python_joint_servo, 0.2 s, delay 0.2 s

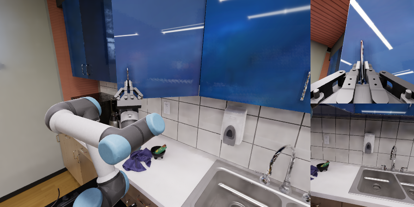R joints -261 -114 113 -303 -58 142, 262 22 647, 44 55 71, 78 -62 -1, 8. Camera -179 -533 751, 72 64 -27, 66 -75 0
arm.servo_j([-4.551, -1.989, 1.979, -5.291, -1.018, 2.487])
arm.gripper.move(0.008)

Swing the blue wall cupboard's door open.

arm.servo_j([-4.621, -1.929, 1.925, -5.379, -1.119, 2.637])
arm.gripper.move(0.000)
